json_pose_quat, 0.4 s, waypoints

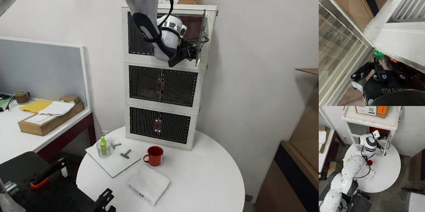R 905 -103 591, 75 -57 -33, 33 76 -56, 27. Camera 18 -353 685, 80 43 -41, 50 -86 6
{"arm": {"position": [0.905, -0.103, 0.591], "rotation": [0.461, 0.006, 0.817, -0.347], "gripper": 0.027}}

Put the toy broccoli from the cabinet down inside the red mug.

{"arm": {"position": [0.904, -0.087, 0.620], "rotation": [0.469, -0.097, 0.786, -0.390], "gripper": 0.000}}
